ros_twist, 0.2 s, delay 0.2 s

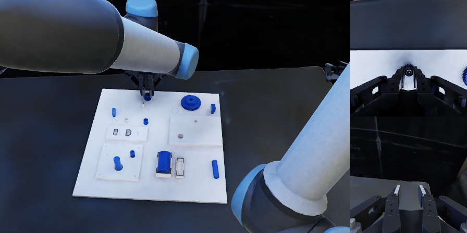R 512 -493 172, 89 -6 -45, -2 -99 10, 30. L 601 33 40, 0 0 -100, -16 -99 0, 14. Camera -101 42 717, 65 -9 -75, -12 -99 2

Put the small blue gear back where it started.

right_twist: {linear: {x: 0.000, y: 0.000, z: 0.000}, angular: {x: 0.00, y: 0.00, z: 0.00}}
right_gripper: {position: 0.030}
left_twist: {linear: {x: 0.001, y: -0.002, z: 0.057}, angular: {x: 0.00, y: 0.00, z: 0.00}}
left_gripper: {position: 0.000}
